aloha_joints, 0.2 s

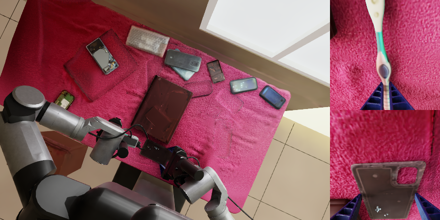R joints -5 -29 50 -123 -27 74 57, 139 4 13, 0 38 -92, -100 3 1, 72. L joints -46 63 -92 -132 32 80 84, 151 263 14, 4 17 -98, -100 -2 -4, 9. Camera 276 60 1075, 4 3 -100, 42 -91 -1
[-0.800, 1.108, -1.612, -2.303, 0.554, 1.402, 1.463, 0.09, -0.083, -0.504, 0.868, -2.138, -0.478, 1.291, 1.003, 0.70]

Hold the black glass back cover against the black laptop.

[-0.801, 1.110, -1.611, -2.306, 0.556, 1.404, 1.463, 0.30, -0.083, -0.505, 0.867, -2.140, -0.478, 1.291, 1.002, 0.88]
